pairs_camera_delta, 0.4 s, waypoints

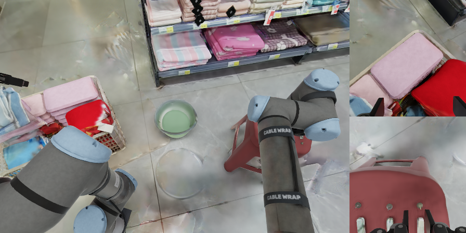R 411 53 787, 1 50 87, -95 -26 15, 24. L -606 -134 728, 14 3 99, 96 24 -14, 87. Camera 1171, 0 -49 -87

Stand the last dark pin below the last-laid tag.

R: position x=+62 y=-38 z=-82 rotation rx=+0.1 ry=+0.0 rz=+0.0 grip=+55 | L: position x=+0 y=+0 z=+0 grip=+1
